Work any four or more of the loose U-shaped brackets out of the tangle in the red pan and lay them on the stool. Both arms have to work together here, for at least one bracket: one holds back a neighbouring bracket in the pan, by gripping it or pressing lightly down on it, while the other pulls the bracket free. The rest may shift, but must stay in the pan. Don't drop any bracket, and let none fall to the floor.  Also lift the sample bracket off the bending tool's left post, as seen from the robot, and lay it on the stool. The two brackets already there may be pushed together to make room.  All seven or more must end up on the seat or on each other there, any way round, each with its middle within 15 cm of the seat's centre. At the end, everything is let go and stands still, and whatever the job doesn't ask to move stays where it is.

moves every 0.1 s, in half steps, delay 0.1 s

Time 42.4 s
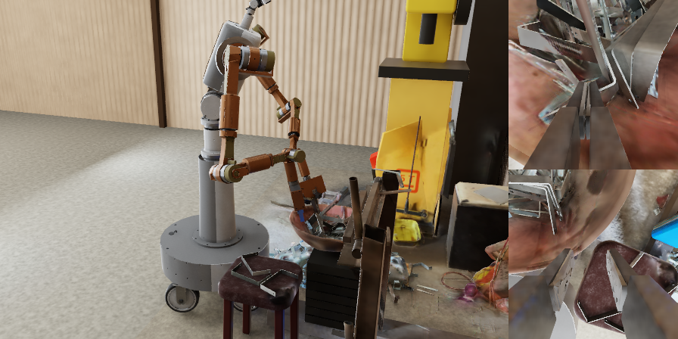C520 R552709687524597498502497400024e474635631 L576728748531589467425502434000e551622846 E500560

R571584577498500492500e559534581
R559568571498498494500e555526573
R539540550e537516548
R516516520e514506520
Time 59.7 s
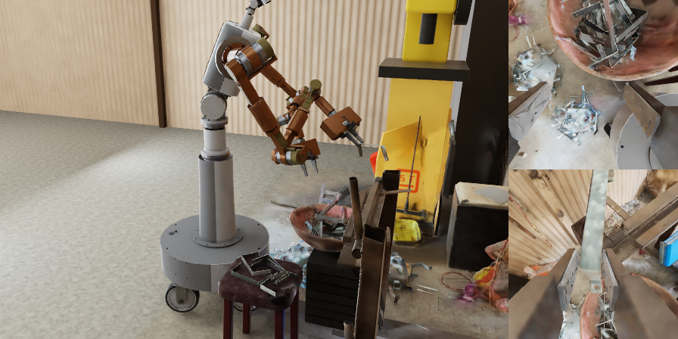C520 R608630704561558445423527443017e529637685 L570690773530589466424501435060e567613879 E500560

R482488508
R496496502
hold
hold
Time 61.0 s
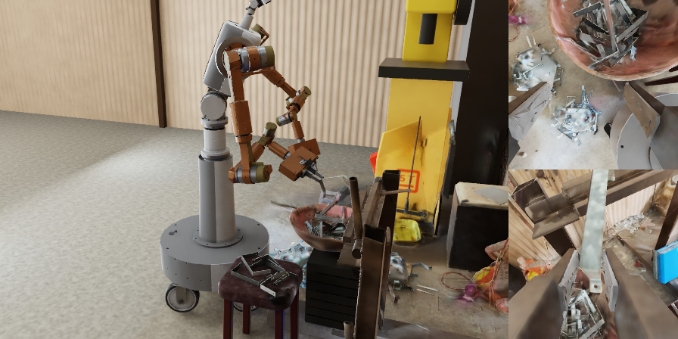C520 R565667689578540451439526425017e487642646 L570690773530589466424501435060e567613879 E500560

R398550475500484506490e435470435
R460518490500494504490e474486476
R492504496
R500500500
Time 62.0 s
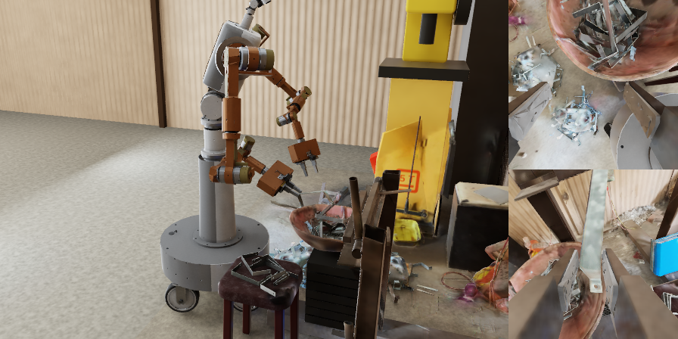C520 R547680686583543463450526417017e472636630 L570690772530589466424501435060e567613879 E500560

R446616502508474512490e468474460
R424634492510472518490e464470456
R402642482514472524490e464466452
R384640467514474528490e466464452
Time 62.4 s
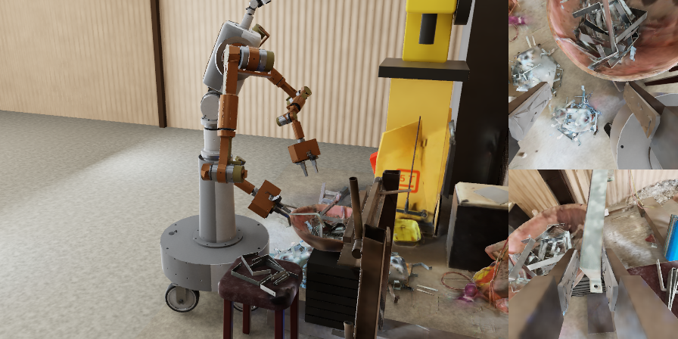C520 R535706686583553484465529411017e465631622 L570690772530589466424501435060e567613879 E500560

R376628457512478530490e470466458
R382606453510484528490e474470464
R402578457508490524490e480476474
R438544472504494516490e488484484
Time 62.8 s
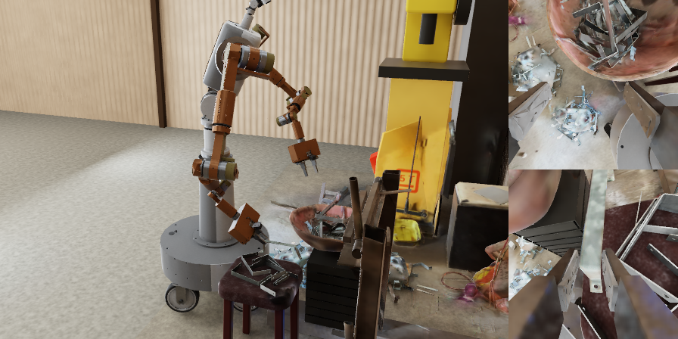C520 R511731678572570501471530409017e460624614 L570690772530589466424501435060e567613879 E500560

R476516488502498506490e496494494
R496504498
hold
hold
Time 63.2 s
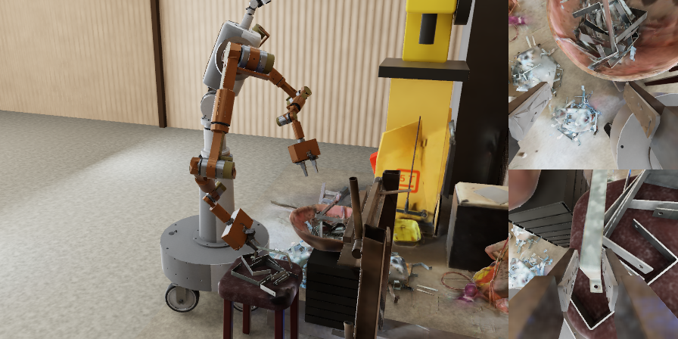C520 R505735675568573503471530409017e458622612 L570690772530589466424501435060e567613879 E500560

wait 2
R500502502
R500504502
R500506502e470494516
R498506502e462490518
R494506502
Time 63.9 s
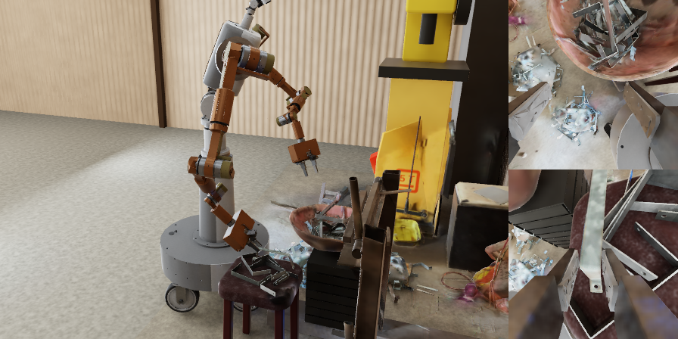C520 R506735675569573503472531409017e456622613 L570690772530589466424501435060e567613879 E500560

R498506502
R500506502
R500506502e482498514
R500506502e478496514
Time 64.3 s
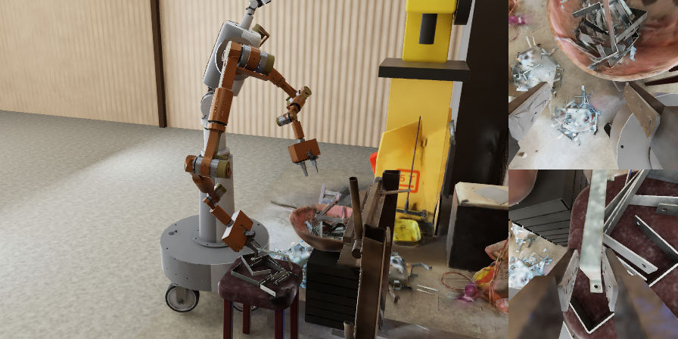C520 R506737675568573503472530409017e454622615 L570690772530589466424501435060e567613879 E500560

R496506502
R498506502
R500504502
R500504502
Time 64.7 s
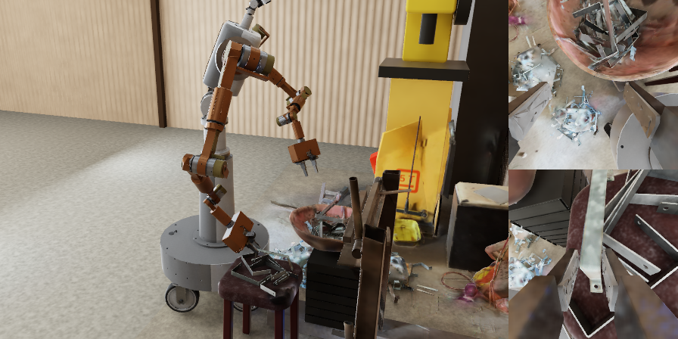C520 R505738675568573503472530409017e452622617 L570690772530589466424501435060e567613879 E500560

R500506502
R500506502
R498506504e490500512
R498506504e490500512
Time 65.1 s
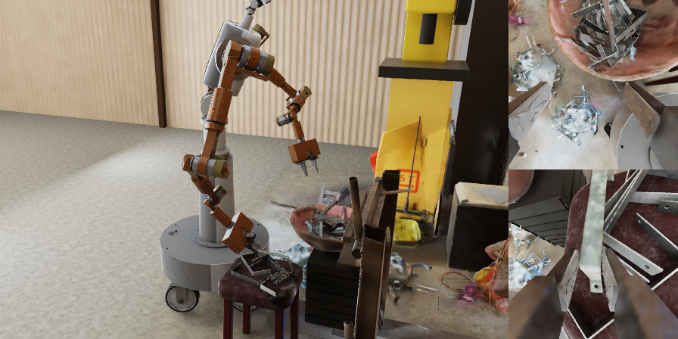C520 R506739676568573503472530409017e452622618 L570690772530589466424501435060e567613879 E500560

R500506502
R500506500
R500506502
R500506502
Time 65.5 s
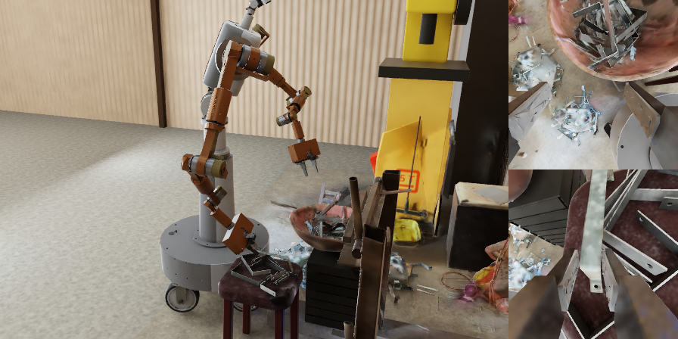C520 R506740676568573503472530409017e451622619 L570690772530589466424501435060e567613879 E500560

R500506502
R500500500
R500500500
hold
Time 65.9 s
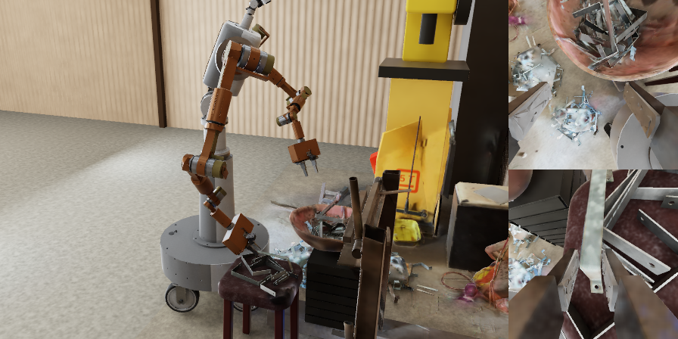C520 R506740676569573503472530409017e451623620 L570690772530589466424501435060e567613879 E500560

R498500500
R498498500
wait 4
R500500500500500500519
R500500500500500500519
R498500500500500500511
